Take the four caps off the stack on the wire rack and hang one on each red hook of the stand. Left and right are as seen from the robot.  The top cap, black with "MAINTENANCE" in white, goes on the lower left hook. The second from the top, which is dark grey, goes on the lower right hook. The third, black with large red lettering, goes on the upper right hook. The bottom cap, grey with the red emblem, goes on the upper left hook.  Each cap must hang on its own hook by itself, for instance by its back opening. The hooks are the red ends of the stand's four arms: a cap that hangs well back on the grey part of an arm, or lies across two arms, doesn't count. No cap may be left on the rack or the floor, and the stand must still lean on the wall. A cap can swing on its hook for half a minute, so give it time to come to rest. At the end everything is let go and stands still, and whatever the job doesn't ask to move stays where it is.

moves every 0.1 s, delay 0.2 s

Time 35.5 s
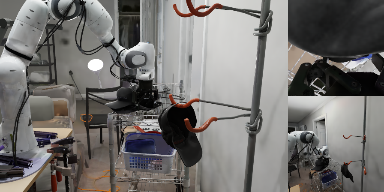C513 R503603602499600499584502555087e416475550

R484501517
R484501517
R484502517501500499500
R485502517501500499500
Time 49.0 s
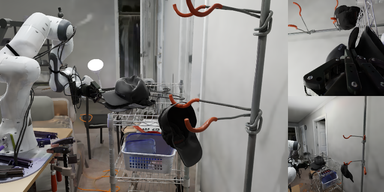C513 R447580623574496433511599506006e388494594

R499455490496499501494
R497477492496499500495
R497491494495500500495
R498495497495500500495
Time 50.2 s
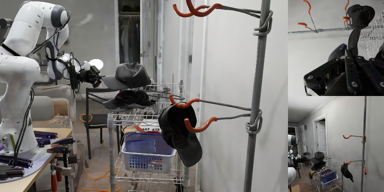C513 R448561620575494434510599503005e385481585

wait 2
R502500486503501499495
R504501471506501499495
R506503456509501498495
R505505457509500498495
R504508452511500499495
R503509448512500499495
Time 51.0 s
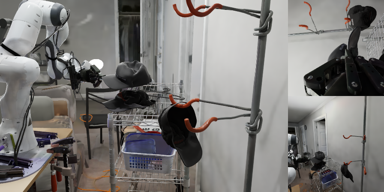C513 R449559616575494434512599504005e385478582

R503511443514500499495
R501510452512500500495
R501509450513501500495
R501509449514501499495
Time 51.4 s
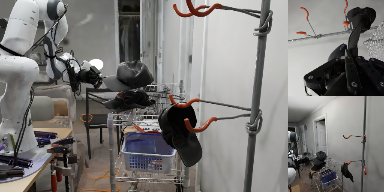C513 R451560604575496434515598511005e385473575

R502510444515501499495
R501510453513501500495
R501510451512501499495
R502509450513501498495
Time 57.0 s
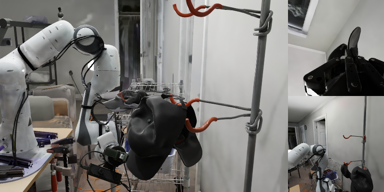C513 R490603462539467414586546521005e442510545

R501522486504501496495
R500518486503501496495
R500516488502501496495
R500516490502500496495
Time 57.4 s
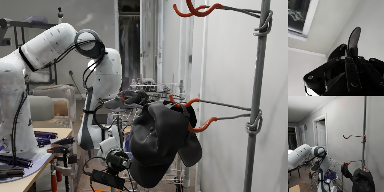C513 R492607459537469413587544522005e444513542

R499515492502500496495e506512484
R497513494502499497495e505510485
R496511494501500497495
R495509493
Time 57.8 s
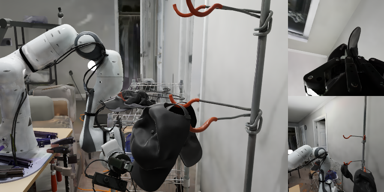C513 R494609458536469412588542522005e445515540

R495508495
R495508496
R495507496
R496505497
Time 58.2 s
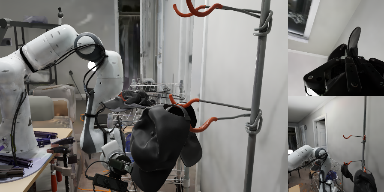C513 R494610457536469412589541521005e446516538

R498503498
hold
hold
R501498501
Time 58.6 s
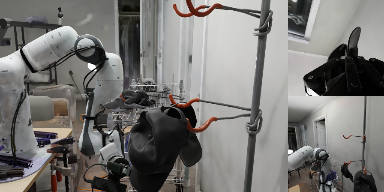C513 R492612456536469412589540522005e446518537

hold
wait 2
R512499509501500500495
R524500517502500499495
R530500521
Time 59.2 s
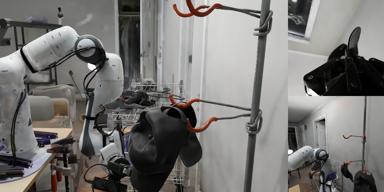C513 R493612456536469412589540522005e446518537

R535505523
R536511523501501500495
R528523518e505526500
R520533513e507534499
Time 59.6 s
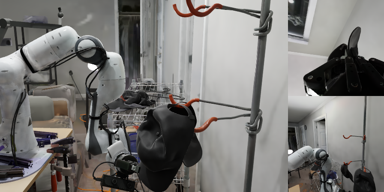C513 R501612462536470412590536524005e446519538

R510531506499502502495
R504531501498503503495
R502528498498503503495
R501525499499503502495
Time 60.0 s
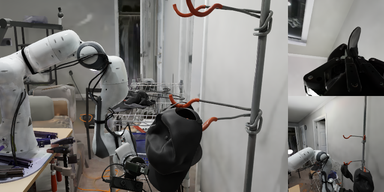C513 R507618467536471412590535526005e448524538

R501519499499502502495
R503516501499502502495
R504513502499502502495e502516493
R505512503499502502495e502515493
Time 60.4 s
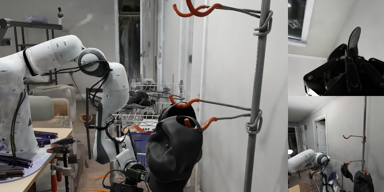C513 R508624466536471411590536525005e448530537

R506512503499502502495
R506512502499502502495
R507512502498501503495
R505510502498501503495
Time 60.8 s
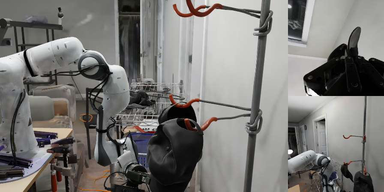C513 R509627467535471411590535524005e449533536

R503509502498501503495
R502507501498501503495
R502505501499501503495
R501504501
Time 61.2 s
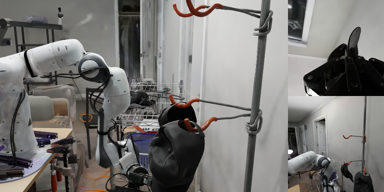C513 R510628467535471411591535524005e449535536

R501504501
R501504500
R500503500
R500502500
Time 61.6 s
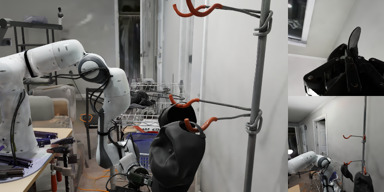C513 R510629468535471411590537523005e449536536

hold
hold
hold
hold
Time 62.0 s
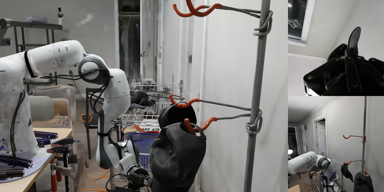C513 R510630468535471411590538523005e449537536

R500500500500500500540
R500500501500500500540
R499500503500500500540
R498501504500500500540
R492504512500500500540
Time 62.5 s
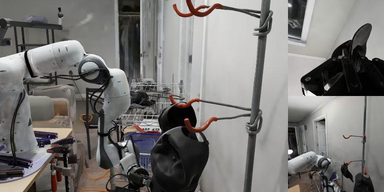C513 R510629468535471411590538523020e449537536

R488507518500500500540
R488506516500500500540
R485506517500500500537e500503503
R484505516500500500529e500502503
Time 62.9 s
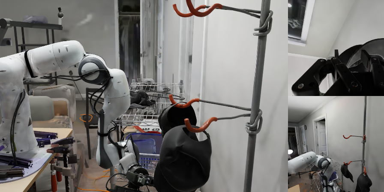C513 R510630471535471411590538523054e449537536

R483504515500501499521
R484504512500501499512
R486504509
R486503507
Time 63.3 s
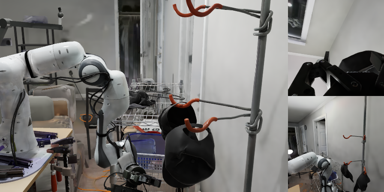C513 R507632476536470411589538523086e449538537

R486503506
R485503507
R485503507e500500500
R485502505e500499500
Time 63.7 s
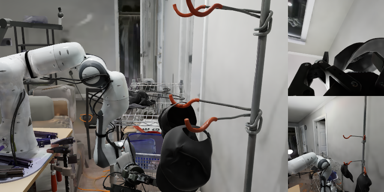C513 R506633478536470412589539523087e449539537

R487501503
R489501499
R490500498
R491500498
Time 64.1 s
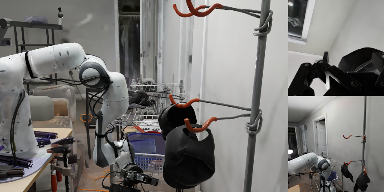C513 R505633480536470412589539523087e449540537

R491500498
R492500499
R493500499
R495499500
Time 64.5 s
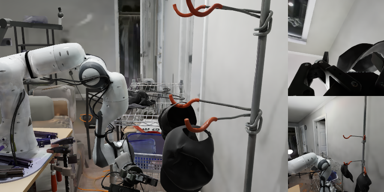C513 R504634480536470412589538523087e449540537

R498498500
R500498501
R501498501
R501498501
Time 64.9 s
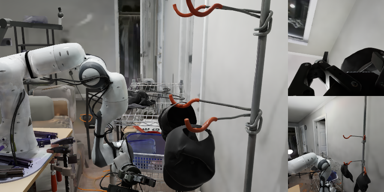C513 R502634479535470411590537522087e449540537

R502498501
R502498501
R501499501
hold
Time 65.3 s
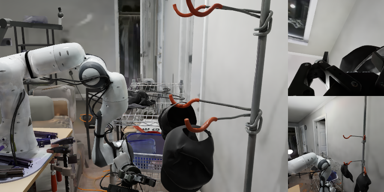C513 R502634480534470411590537522087e449540537

hold
hold
hold
hold
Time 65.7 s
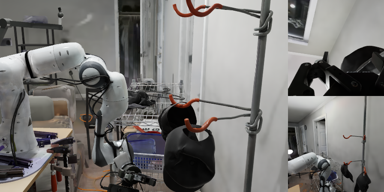C513 R502633480534470411590537522087e449539538

hold
hold
hold
hold
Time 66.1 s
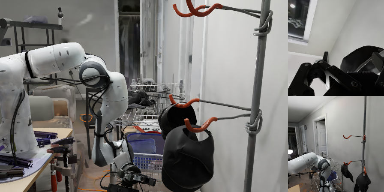C513 R502634480534470411590537522087e449539538

hold
hold
hold
hold
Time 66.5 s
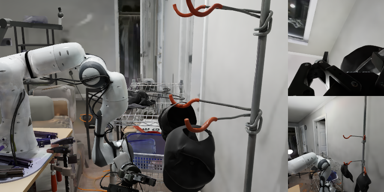C513 R502634480534470411590537522087e449539538

hold
hold
hold
hold
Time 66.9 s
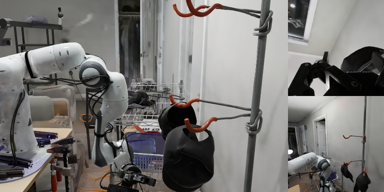C513 R502633480534470411590537522087e449539538

hold
hold
hold
hold
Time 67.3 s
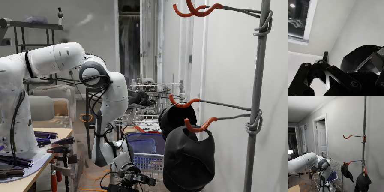C513 R502633480534470411590537522087e449539538

hold
hold
hold
hold
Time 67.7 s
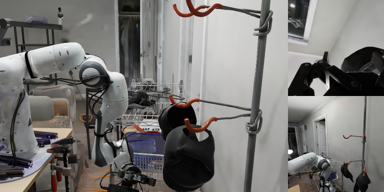C513 R502633480534470411590537522087e449539538

hold
hold
hold
hold
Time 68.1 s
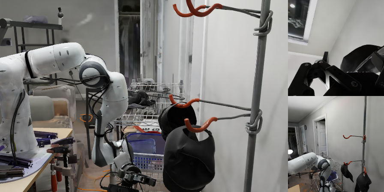C513 R502634480535470411590537523087e449539538

R493478501499497504500
R486456501499494508500
R479436502498492511500
R476423503498490513500
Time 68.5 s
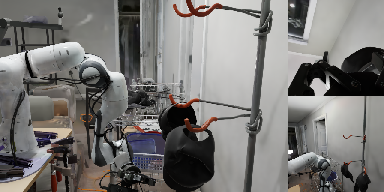C513 R501632480535470411590538523087e448537538

R474419509500487515500
R473420515502486517500
R471427529505484519500
R471432541507483519500
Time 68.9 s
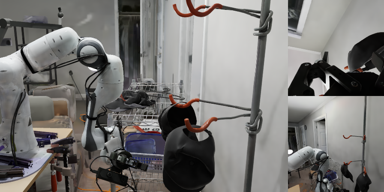C513 R495614480544471415583548527087e445516539

R475445549508483518500
R479455552509484515500
R484462551508486513500
R492472537506489509500
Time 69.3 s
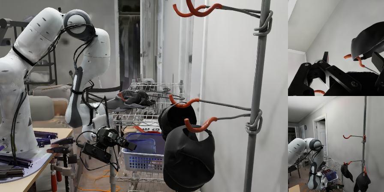C513 R486598490558486420570560540087e432490541

R496476537506490508500
R497479540506490508500
R497480547507489509500
R500480538505491506500
